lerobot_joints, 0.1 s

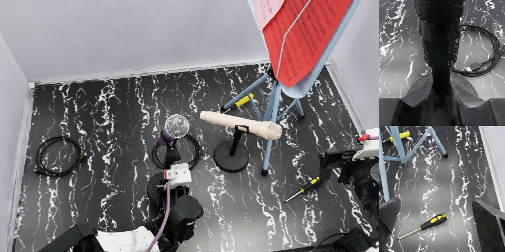R joints 25 19 36 -32 28 2, 207 -297 240, 97 -8 -22, -6 -99 9, 90. L joints -60 76 19 40 -64 -7, 262 136 118, 99 7 -12, 6 -99 -12, 17. Camera -176 141 991, 56 -8 -82, -14 -99 1
{"right_j1.pos": 24.7, "right_j2.pos": 19.5, "right_j3.pos": 36.5, "right_j4.pos": -32.0, "right_j5.pos": 27.6, "right_j6.pos": 1.9, "right_grip.pos": 100, "left_j1.pos": -59.7, "left_j2.pos": 75.7, "left_j3.pos": 18.8, "left_j4.pos": 40.2, "left_j5.pos": -63.6, "left_j6.pos": -7.3, "left_grip.pos": 19}

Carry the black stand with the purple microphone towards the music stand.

{"right_j1.pos": 24.7, "right_j2.pos": 19.5, "right_j3.pos": 36.5, "right_j4.pos": -32.0, "right_j5.pos": 27.6, "right_j6.pos": 1.9, "right_grip.pos": 100, "left_j1.pos": -61.6, "left_j2.pos": 87.1, "left_j3.pos": 16.9, "left_j4.pos": 62.1, "left_j5.pos": -74.4, "left_j6.pos": -12.7, "left_grip.pos": 0}
